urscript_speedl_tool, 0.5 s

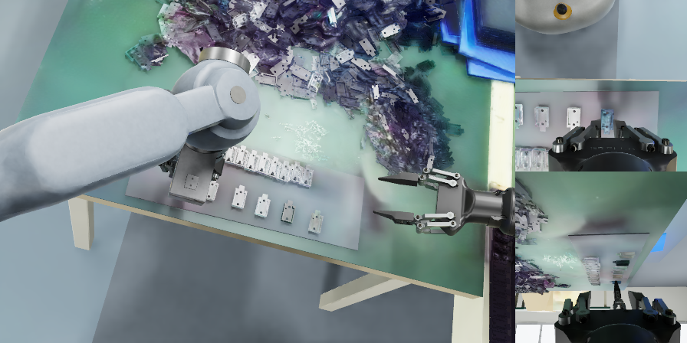R 397 771 284, -89 42 19, -22 0 -98, 53. L 97 845 311, 1 100 8, -98 0 19, 17. Camera 864, 23 90 36, 97 -25 0

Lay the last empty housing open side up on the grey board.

speedl(in_tool([0.000, 0.000, 0.000, 0.00, 0.00, 0.00]), a=5) # right
rq_move(122) # right
speedl(in_tool([0.004, -0.004, 0.013, 0.01, -0.01, 0.02]), a=5) # left
rq_move(255) # left
